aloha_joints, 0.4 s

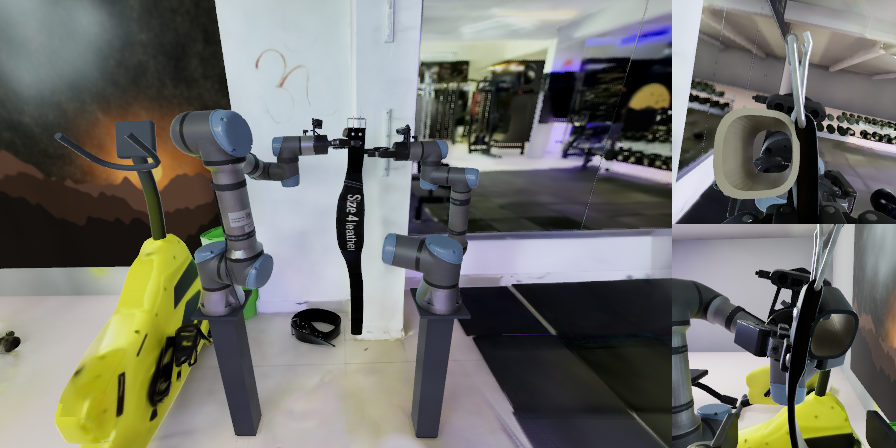R joints 61 23 -126 -78 35 0, 304 -148 1141, -11 99 0, 99 11 0, 87. L joints -109 -86 -119 25 25 -12, 297 -115 1178, 10 -99 0, -97 -10 21, 9. Camera -843 -76 1275, 93 5 -35, 4 -100 -4
[-1.900, -1.508, -2.074, 0.434, 0.428, -0.209, 0.10, 1.068, 0.403, -2.191, -1.353, 0.606, -0.005, 0.99]

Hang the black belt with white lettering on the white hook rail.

[-1.900, -1.508, -2.074, 0.434, 0.428, -0.209, 0.00, 1.152, 0.393, -2.223, -1.312, 0.522, -0.006, 0.99]
